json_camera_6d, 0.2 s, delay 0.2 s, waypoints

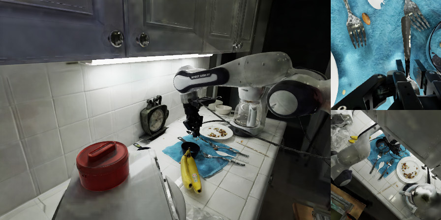R 158 125 922, 20 98 8, -74 20 -64, 16. Camera 506, 2 -94 -34
{"arm": {"position": [0.158, 0.125, 0.922], "rotation": [0.643, -0.067, -0.763, -0.740, 0.201, -0.642], "gripper": 0.016}}

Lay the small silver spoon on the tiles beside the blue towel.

{"arm": {"position": [0.109, 0.127, 0.888], "rotation": [0.472, -0.031, -0.881, -0.869, 0.153, -0.471], "gripper": 0.000}}
